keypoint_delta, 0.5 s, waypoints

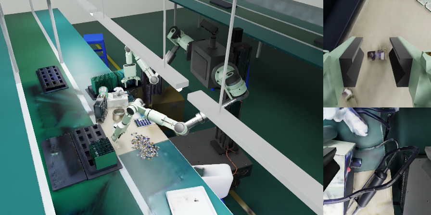R -250 1178 2034, 0 100 2, 94 -1 34, 75. L -303 1248 1461, -38 88 28, 60 0 80, 27. Camera 1282, 0 56 83, 100 0 0

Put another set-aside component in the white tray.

R500500500 L500509501497501497503501504
